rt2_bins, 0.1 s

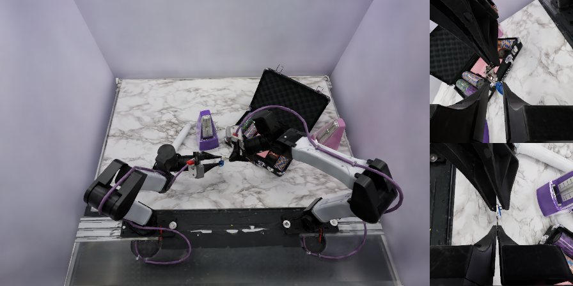R 209 -9 162, -1 84 -54, 100 1 0, 2. L 206 36 148, 2 -100 0, -84 -2 -54, 19. Camera -171 60 941, 50 -1 -87, -2 -100 0

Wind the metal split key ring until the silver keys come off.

0 128 128 129 128 128 129 255 129 128 129 128 148 128 233
